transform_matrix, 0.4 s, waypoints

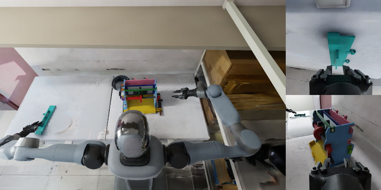R 477 -269 225, 30 78 -55, 94 -35 0, 39. L 317 810 57, 85 -17 -49, 12 98 -14, 30. Camera -174 -43 1177, 56 1 -83, 1 -100 -1
right matrix: 0.192 0.935 0.297 0.477 0.517 -0.354 0.780 -0.269 0.834 0.003 -0.551 0.225; gripper: 0.039
left matrix: -0.509 0.116 0.853 0.317 -0.062 0.983 -0.171 0.810 -0.858 -0.140 -0.494 0.057; gripper: 0.030

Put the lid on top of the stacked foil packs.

left matrix: -0.509 0.116 0.853 0.362 -0.063 0.983 -0.172 0.800 -0.858 -0.141 -0.493 0.027
